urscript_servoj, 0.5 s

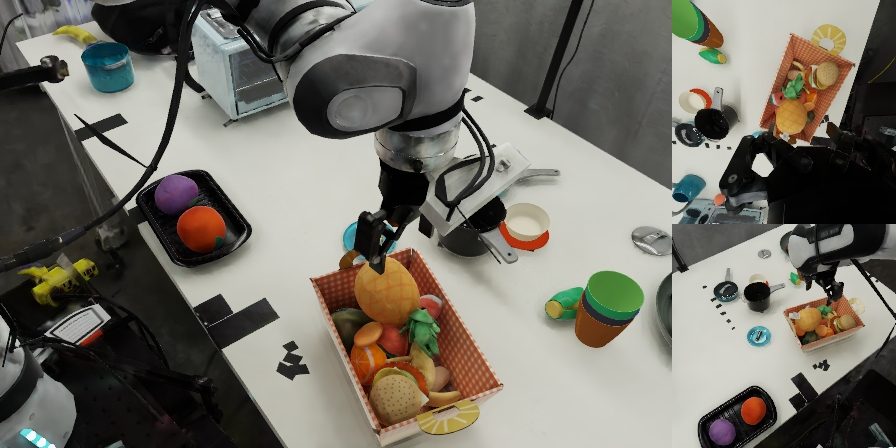R joints -36 2 7 -129 1 132 -116, 461 -255 222, 0 0 -100, -100 5 0, 87. Camera 56 -538 770, 50 49 -71, 70 -71 0
servoj([-0.6231, 0.0420, 0.1173, -2.2496, 0.0099, 2.3012, -2.0233])
rq_move(0)

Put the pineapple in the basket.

servoj([-0.6304, 0.0466, 0.1220, -2.2462, 0.0100, 2.3006, -2.0241])
